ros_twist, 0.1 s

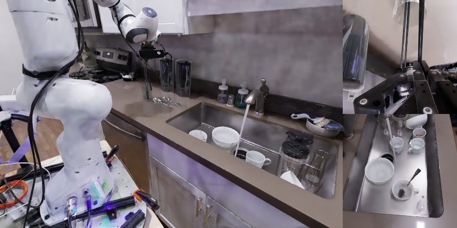R 503 469 286, 22 65 -73, -94 33 1, 5. Camera -17 -500 467, 52 72 -46, 80 -60 -2

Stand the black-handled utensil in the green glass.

twist: {linear: {x: 0.020, y: 0.113, z: 0.049}, angular: {x: 0.27, y: -0.10, z: 0.00}}
gripper: {position: 0.000}
